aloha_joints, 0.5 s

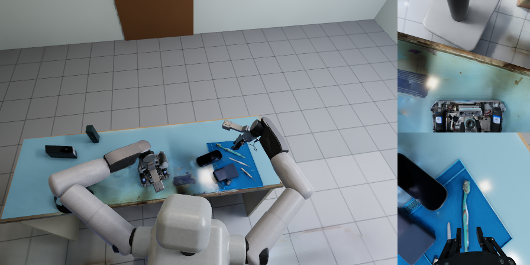R joints 97 41 -104 -65 42 38 63, 556 -195 87, 13 32 -94, 93 -37 0, 26. L joints -125 54 135 -112 -9 -12 -69, 354 227 61, 0 1 -100, -49 87 1, 18. Camera -99 -23 1244, 53 2 -85, 8 -100 2
[-2.178, 0.947, 2.357, -1.958, -0.150, -0.213, -1.210, 0.26, 1.696, 0.711, -1.821, -1.140, 0.729, 0.668, 1.099, 0.37]

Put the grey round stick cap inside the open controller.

[-2.094, 1.035, 2.338, -1.913, -0.032, -0.333, -1.200, 0.00, 1.696, 0.711, -1.821, -1.140, 0.729, 0.668, 1.099, 0.38]
